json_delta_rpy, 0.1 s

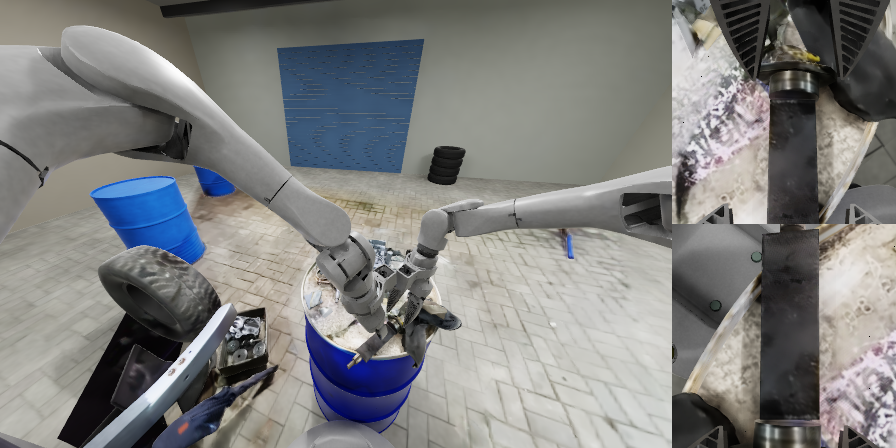R 440 -177 89, -16 21 -96, 79 62 1, 55. L 374 -82 136, 22 -26 -94, -79 -61 -1, 56. Base. Camera 52 23 669, 86 0 -51, 0 -100 0

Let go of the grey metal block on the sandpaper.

{"right": {"grip": 0.47}, "left": {"position": {"x": -0.4, "y": -0.5, "z": 0.9}, "rotation": {"roll": -0.1, "pitch": 0.1, "yaw": 0.0}, "grip": 0.48}}
